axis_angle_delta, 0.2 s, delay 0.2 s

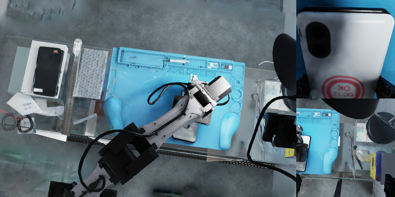R 279 -268 322, 48 2 -88, 4 -100 0, 94. L 310 -66 24, 1 0 -100, -9 -100 0, 74. Camera 135 42 1142, 18 3 -98, 14 -99 0

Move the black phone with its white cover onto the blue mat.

right position: 0.0 0.0 0.0
left position: 0.6 -0.3 -0.1; rotation: -0.14 -0.98 0.10 1.0; gripper: 6.3
